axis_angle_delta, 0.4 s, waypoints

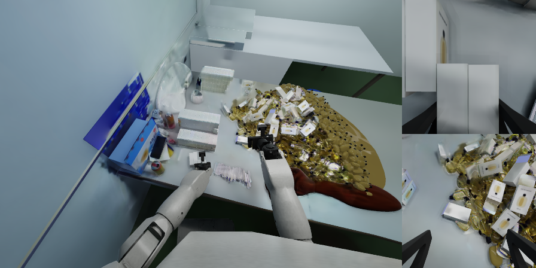R 594 -283 266, 78 -9 -62, 2 -99 17, 89. L 486 44 37, 40 4 -91, 9 -100 0, 58. Base. Camera 161 61 999, 53 -1 -85, 0 -100 1

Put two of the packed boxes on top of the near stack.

left position: 0.0 -0.1 0.7; rotation: -0.91 -0.40 0.05 0.2; gripper: 4.7
base: 0.0 0.0 0.0
